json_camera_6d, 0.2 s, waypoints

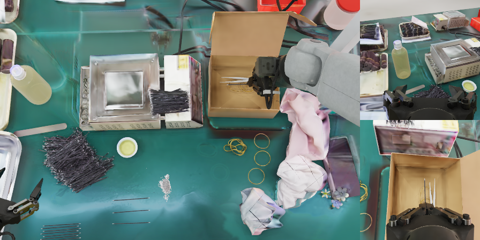R 183 -96 1193, -26 7 96, -1 -100 7, 1. L -350 123 996, 22 -63 75, 96 26 -6, 89. Camera 1212, 0 -24 -97
{"right": {"position": [0.183, -0.096, 1.193], "rotation": [-0.967, -0.006, -0.255, -0.012, -0.998, 0.067], "gripper": 0.001}, "left": {"position": [-0.350, 0.123, 0.996], "rotation": [0.158, -0.732, -0.663, 0.964, 0.261, -0.059], "gripper": 0.089}}

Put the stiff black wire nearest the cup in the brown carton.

{"right": {"position": [0.183, -0.097, 1.211], "rotation": [-0.963, 0.015, -0.268, -0.038, -0.996, 0.080], "gripper": 0.000}, "left": {"position": [-0.350, 0.123, 0.996], "rotation": [0.158, -0.732, -0.663, 0.964, 0.261, -0.059], "gripper": 0.089}}
